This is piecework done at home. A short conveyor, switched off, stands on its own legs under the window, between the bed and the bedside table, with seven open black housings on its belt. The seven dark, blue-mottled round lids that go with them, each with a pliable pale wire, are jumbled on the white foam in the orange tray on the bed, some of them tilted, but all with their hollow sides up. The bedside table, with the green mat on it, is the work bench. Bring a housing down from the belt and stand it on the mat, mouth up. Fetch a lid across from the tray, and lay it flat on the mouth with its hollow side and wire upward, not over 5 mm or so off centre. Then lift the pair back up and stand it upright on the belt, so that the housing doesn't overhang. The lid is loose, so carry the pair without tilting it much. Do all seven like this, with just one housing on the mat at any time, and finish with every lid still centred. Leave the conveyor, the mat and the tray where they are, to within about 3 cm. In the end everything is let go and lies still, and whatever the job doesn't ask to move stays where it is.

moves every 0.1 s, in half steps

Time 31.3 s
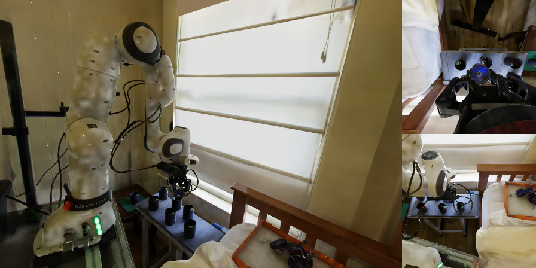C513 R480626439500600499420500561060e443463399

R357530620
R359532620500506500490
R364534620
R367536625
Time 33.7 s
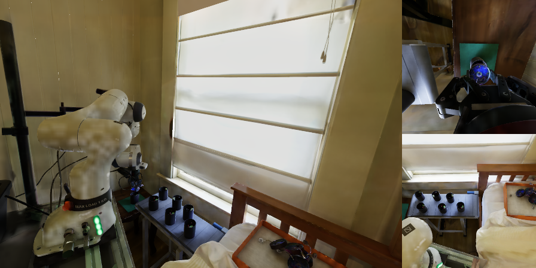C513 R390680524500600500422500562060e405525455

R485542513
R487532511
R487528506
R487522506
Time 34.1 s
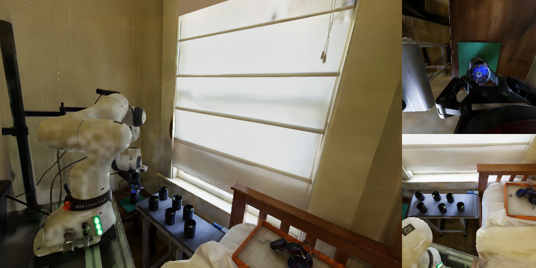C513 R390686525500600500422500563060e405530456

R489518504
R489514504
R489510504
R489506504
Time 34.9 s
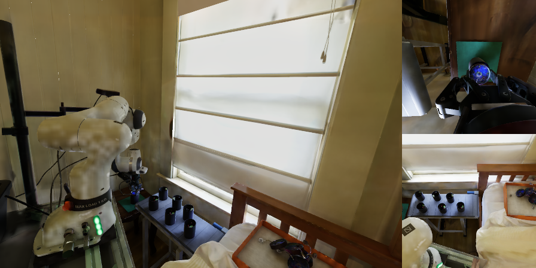C513 R389688526500600500422500563060e405534456

R491498499
R495498497
hold
hold
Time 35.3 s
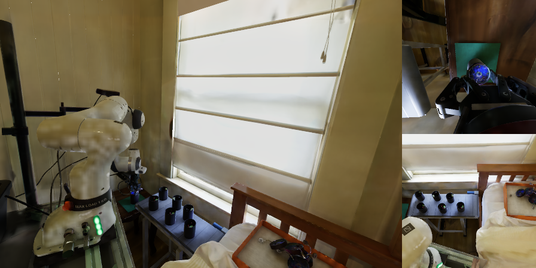C513 R388688526500600500423500563060e404534456

hold
hold
hold
hold
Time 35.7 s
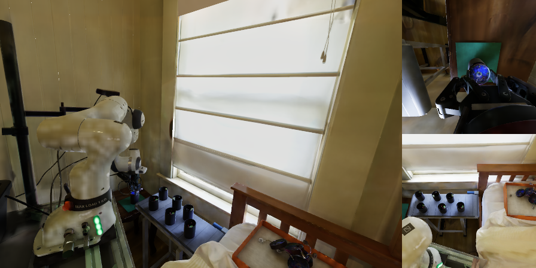C513 R389688526500600499423501563060e404534456

hold
hold
R498500501500498500525
R498500501500498500525
R498500501500498500525
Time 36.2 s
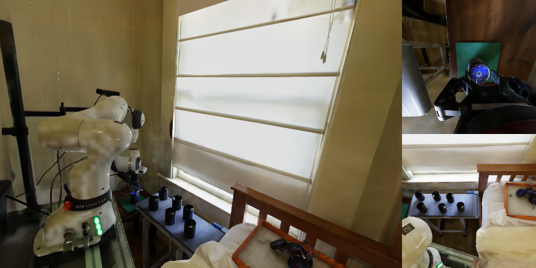C513 R388688526500600499423501563072e404534456

R497500499500500500518
R499500498500500500509
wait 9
R502512499
R501526497
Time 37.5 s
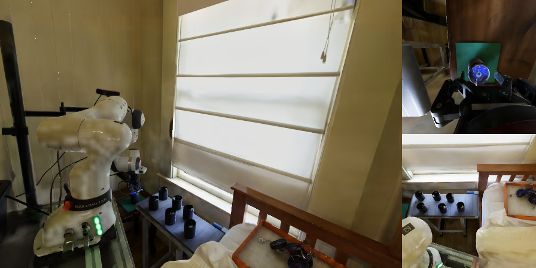C513 R388689525500600499423501563085e404534456

R502536499
R501542504
R500538508
R500532513
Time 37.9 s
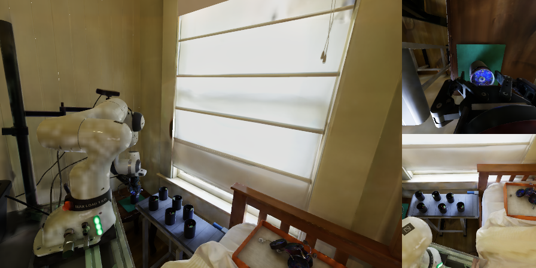C513 R388693524501600498423502563085e403537456

R500520515
R501512516
R500506515
R500504515
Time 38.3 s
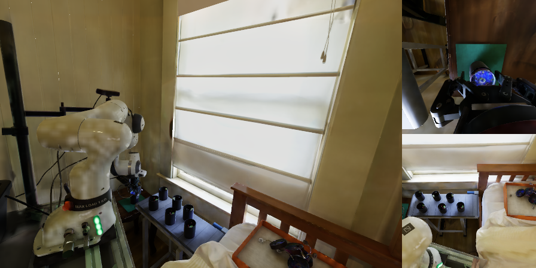C513 R388695524501600498423501563085e403539455

R502506512
R501506510
R500506508503500501460
R502504506503500501460
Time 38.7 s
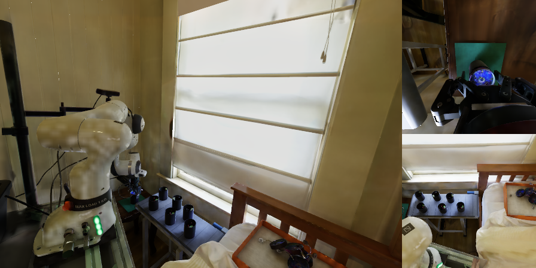C513 R388695525501600499423501563077e403540455

R501502504503500501460
R501502504503500501460
R501500504501500502460
R501500504501500502460
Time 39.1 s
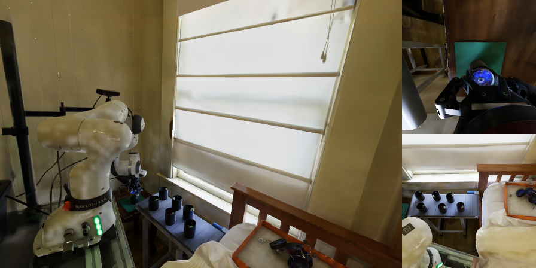C513 R389695525501600499423501563062e403540455

R501500504501500502460
R501500504501500502460
hold
hold
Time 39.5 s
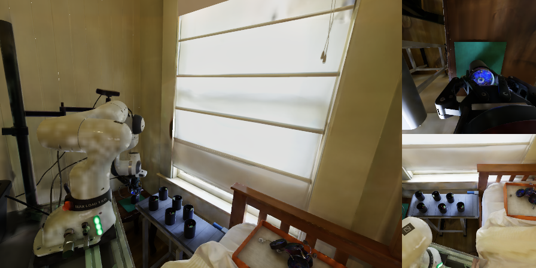C513 R389695526500600499423501564062e404540455

hold
R496500499
R495500497
R495500497
R495500497
R495500497
R495500497
R495500497
R495500497
R495500497
R495486497
R495470497
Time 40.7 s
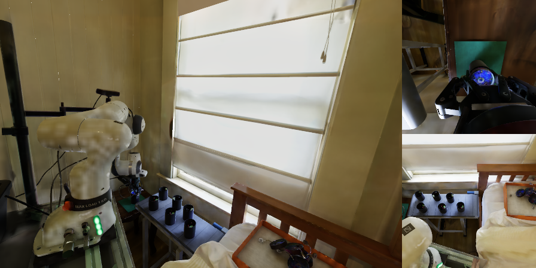C513 R389695526500600500423500563062e404540456

R495444497
R496418495
R503386491
R508364485
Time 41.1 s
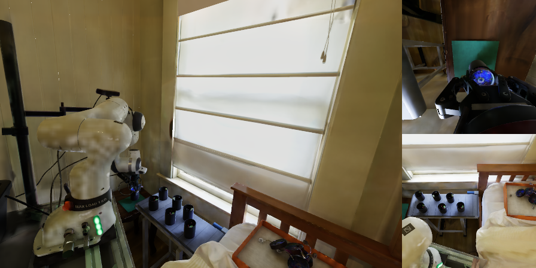C513 R387688529499600502423498563062e404534455

R511338476
R513322467495500497490
R528308449492500496490
R542300432491500497490
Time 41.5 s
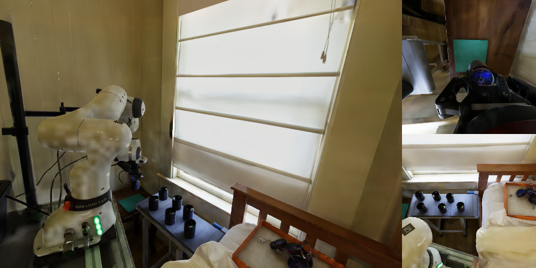C513 R388666532499600504422496563062e406516453

R579320404489500497490
R610342382489500497490
R640388358489500497490
R655424347491500497490
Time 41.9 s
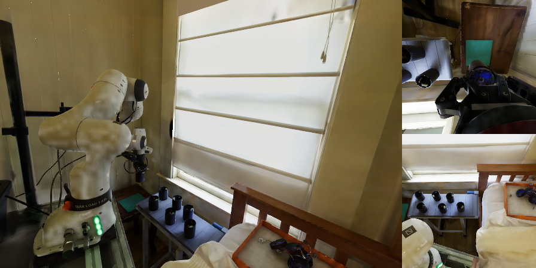C513 R403647522499600502422498563062e413496446

R657452344493500498490
R654468349
R651472354
R649472359
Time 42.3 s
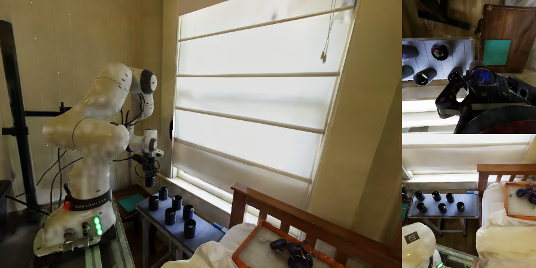C513 R426646504499600500422499563062e426487439

R648470364
R647470368
R647470368
R646472370
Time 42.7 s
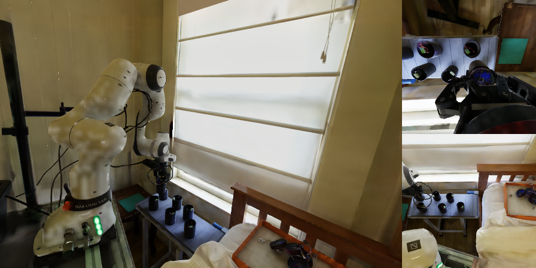C513 R450646488499600500422499563062e438483433

R644472371
R645472373
R643474374
R641474376
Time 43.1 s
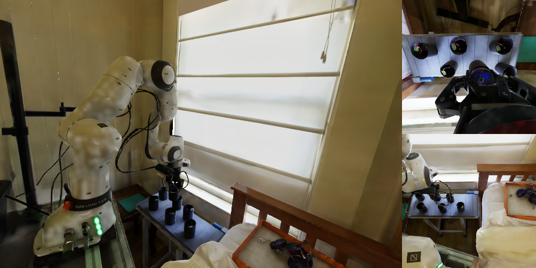C513 R474645471499600500422499563062e451481424

R639476377
R638476379
R634478380
R634480387
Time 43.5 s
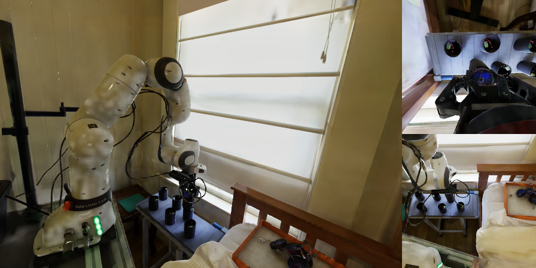C513 R497644454500600500422500563062e462481413

R632484394
R630492399
R611520413
R592548427
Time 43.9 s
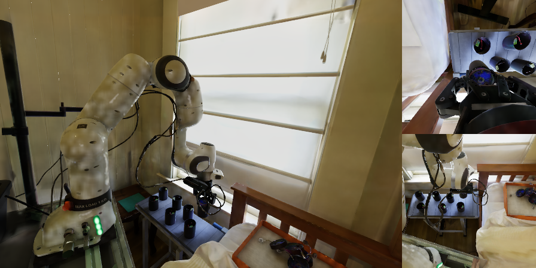C513 R518644439502600502423500563062e471483403

R558574452
R533586471495500504490
R515582487
R511572495
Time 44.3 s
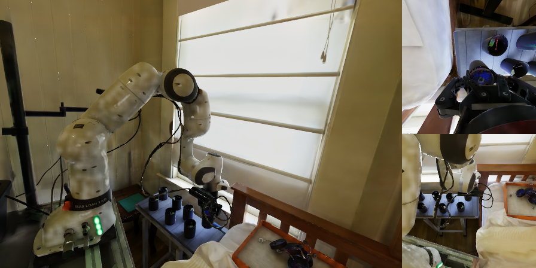C513 R523656434499600501423499563062e479492402

R511556495
R512544492
R512534490
R511526488
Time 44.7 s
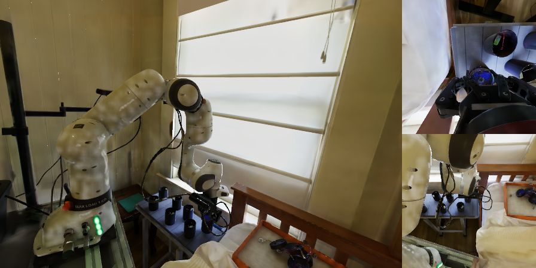C513 R523663435499600502423498563062e482499404

R509520489
R508514487
R507510487
R507508487
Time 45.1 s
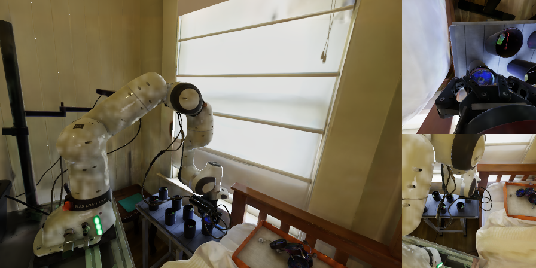C513 R523666435499600502423498563062e483502405

R507504487
R507502487
R507502487
R507502487
R507502487
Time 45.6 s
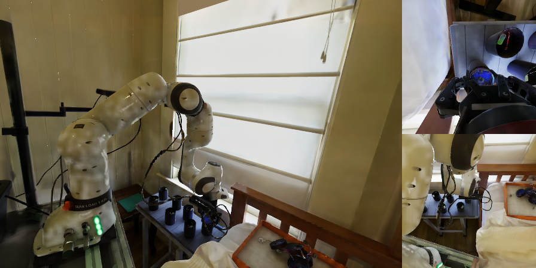C513 R523666435499600501422498563062e483502405

R507502487
R507502487
R505500488
R503500491
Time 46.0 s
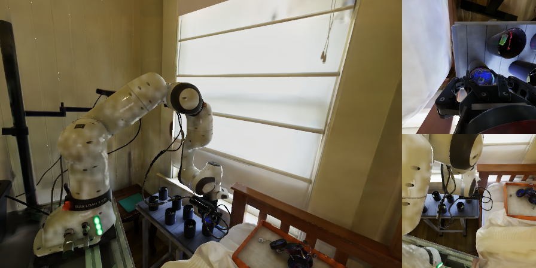C513 R524666434500600500422500562062e483502406

R500500494
hold
hold
hold
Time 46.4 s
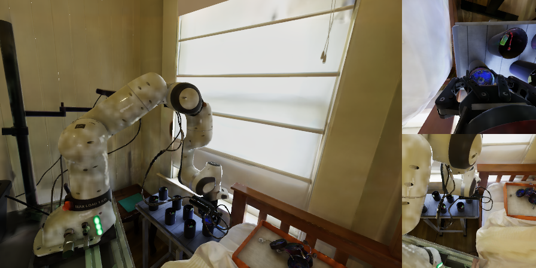C513 R524666434500600500422500563062e483502406

hold
hold
R499500498501500502527
R499500498501500502527
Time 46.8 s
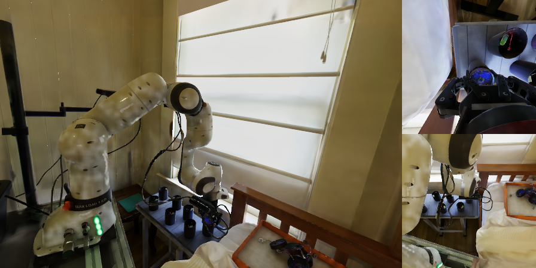C513 R524666433500600500423501563065e483502406

R499500498501500502527
R498500501501500502520
R497484503503500501511
R494468502
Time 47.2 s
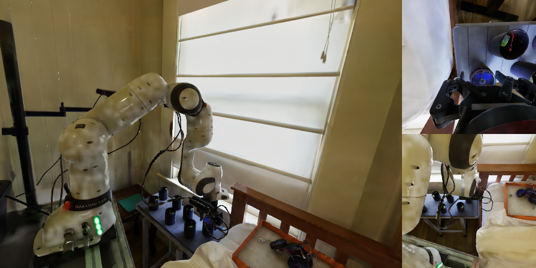C513 R524667433500600499423501563089e483502406

R492448502
R490430501
R485416500
R479408498
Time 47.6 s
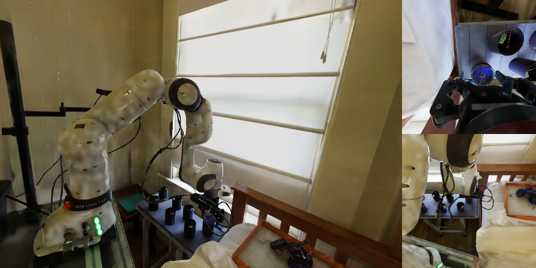C513 R526661433502600500423501564089e481497404

R465404494
R453400492
R416416485
R386430477
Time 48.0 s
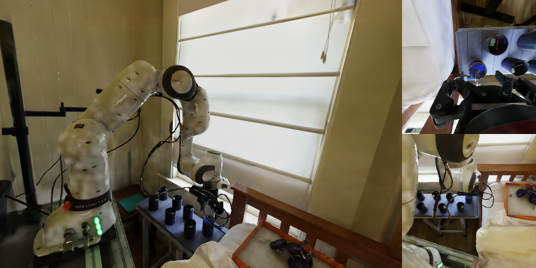C513 R522651433501600500423501564089e476489402

R368456474
R368474479
R390498482
R416514485
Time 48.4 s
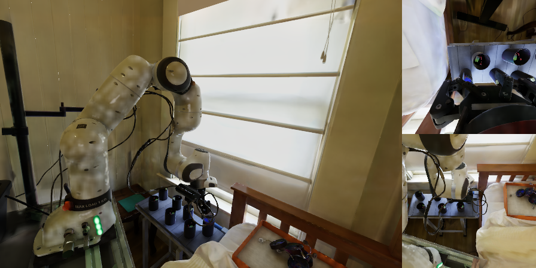C513 R507649430499600500423499563089e472484403

R446520490
R470524493
R486518496
R493510498
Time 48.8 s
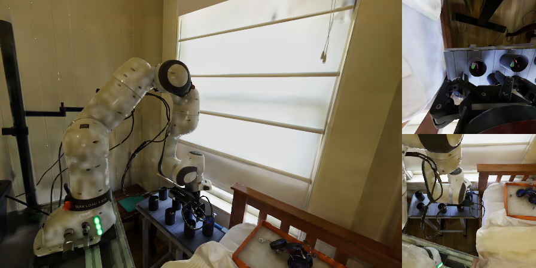C513 R500653429499600500423499563089e471486406

R496502501
R497498503
R497498505
R497498503
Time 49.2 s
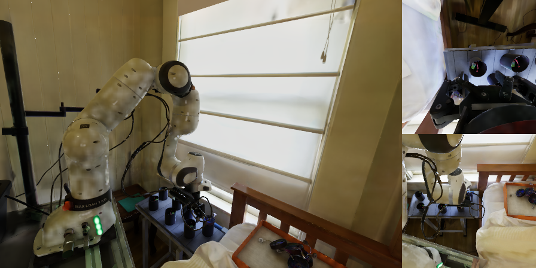C513 R500653429499600500423499563089e472486407

R496498501
R496498499
R497498497
R497498497
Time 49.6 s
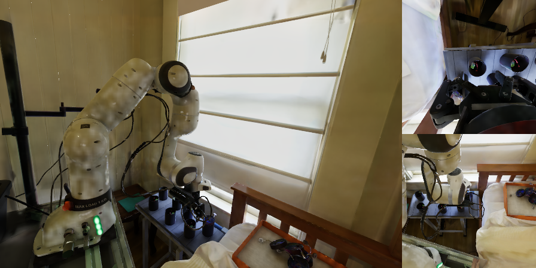C513 R500653429500600500423500563089e471486407

hold
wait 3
R500516500
R498534501
R498554501500500500494
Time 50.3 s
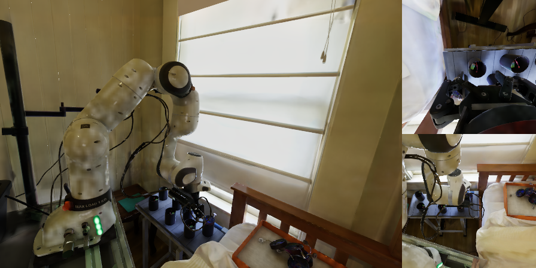C513 R499655429500600501423499563088e472487408

R500568500498500501494
R505570503
R511566507
R513552508
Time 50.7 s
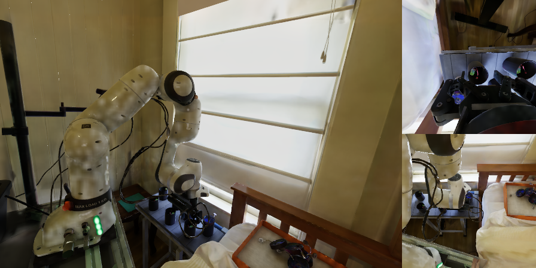C513 R498662428499600500422499563082e475493411

R513540508
R513528507
R513520507
R511514507
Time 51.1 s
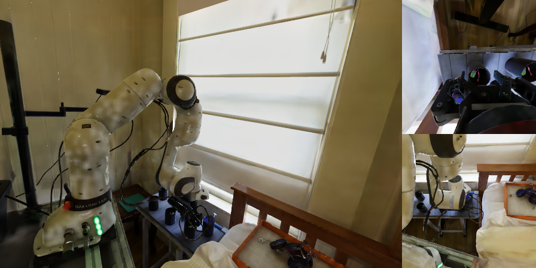C513 R498665428499600500422499563082e476497412

R511512507
R508510506
R508510506
R508510504499500498460
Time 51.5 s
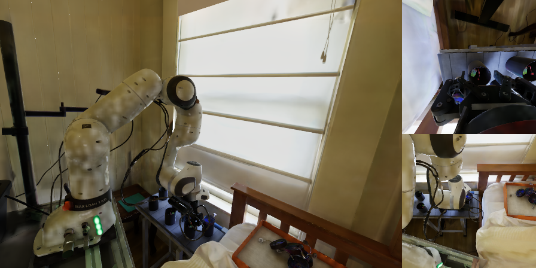C513 R499665429500600500422500563081e476497413

R505510503500500500460
R503506501500500500460
R502502499500500500460
R500500500500500500460
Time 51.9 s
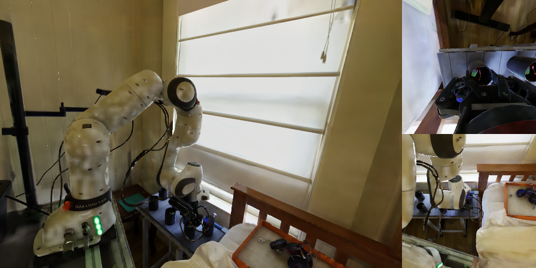C513 R500666429500600500422500563062e477498413

R500500500500500500460
R500480500500500500460
R500460500
R500424500
R497392499
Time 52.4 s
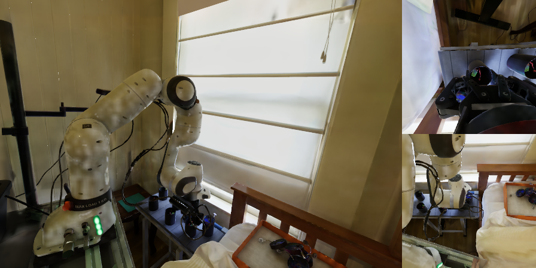C513 R501664430501600500423501563062e475495412

R473356508
R449332518
R402354549
R366386575
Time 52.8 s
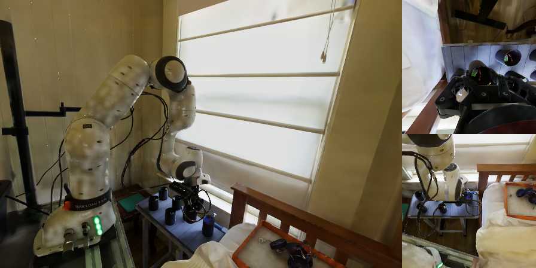C513 R498647436502600501423501563062e465482409

R338428593
R327460603
R329478604
R341486600
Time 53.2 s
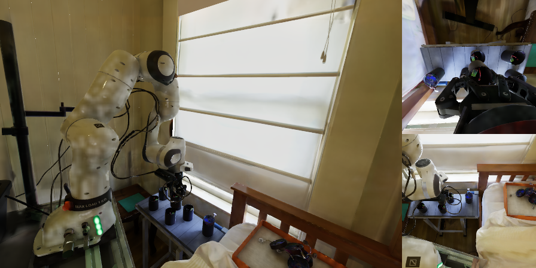C513 R473642455501600502422500563062e450476418

R350488597
R357490599
R361492604
R363496610
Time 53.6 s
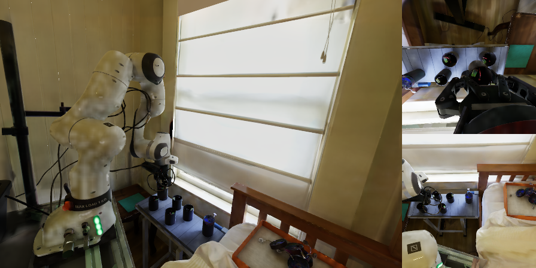C513 R451641472501600502422499563062e436476426

R361500613
R361504613
R362506615
R364508614
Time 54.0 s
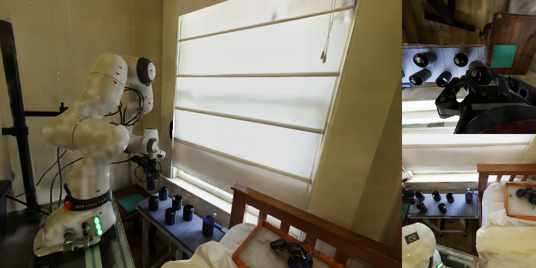C513 R428640490500600502422499563062e424479432

R364508616
R367510617
R368516619
R368524621
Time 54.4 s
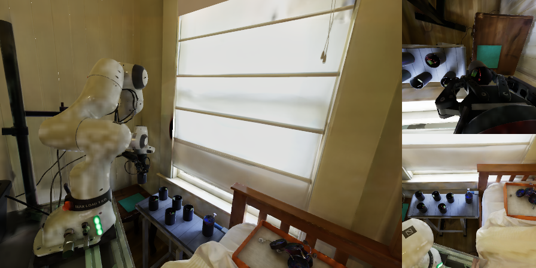C513 R407641508500600502422499563062e413485439

R378558614
R387588607
R417632583494502500490
R443664564
